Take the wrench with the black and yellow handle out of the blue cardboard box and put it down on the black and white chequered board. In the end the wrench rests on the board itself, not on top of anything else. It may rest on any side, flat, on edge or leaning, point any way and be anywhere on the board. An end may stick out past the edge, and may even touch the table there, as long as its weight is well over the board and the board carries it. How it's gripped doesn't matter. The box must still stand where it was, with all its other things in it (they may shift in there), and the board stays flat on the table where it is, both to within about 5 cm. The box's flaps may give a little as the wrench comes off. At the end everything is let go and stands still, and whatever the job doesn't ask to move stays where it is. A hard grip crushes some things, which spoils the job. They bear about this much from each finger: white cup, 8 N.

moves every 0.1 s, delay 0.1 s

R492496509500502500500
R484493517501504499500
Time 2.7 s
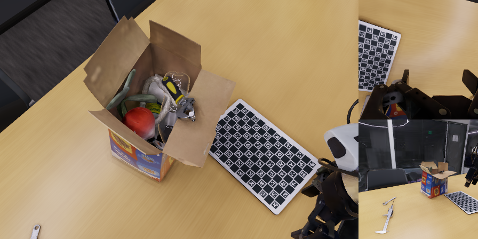C558 R554652288477597500457490410088e657562211

R470486532502508498500
R459482544503511497500
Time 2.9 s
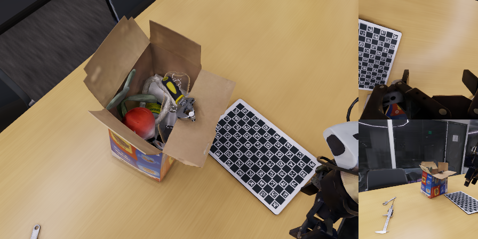C558 R553651289476597501456490411088e656561212

R451479553503514495500
R447480558503516494500
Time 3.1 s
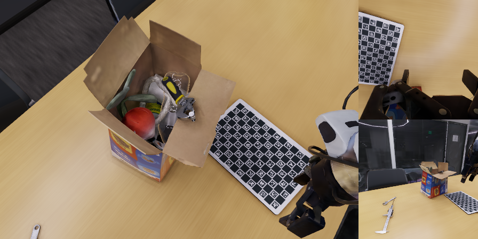C558 R547648294476597503451491413088e651559215

R446480562504518493490
R446481565504519492490
